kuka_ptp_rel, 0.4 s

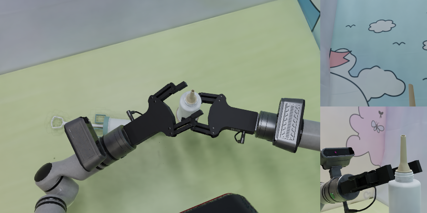R joints -21 113 -93 -89 114 65 254, 307 -104 206, 60 79 -13, 80 -60 0, 42. L joints -38 -123 107 22 -149 -91 135, 309 -92 282, 7 -94 35, -100 -8 1, 56. Camera 125 43 1007, 26 -11 -96, -39 -92 0

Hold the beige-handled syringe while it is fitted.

R: GRIP(0.0)
L: PTP_REL {A1 0.18, A2 3.46, A3 2.81, A4 4.76, A5 3.28, A6 4.95, A7 -3.97}
L: GRIP(57.2)
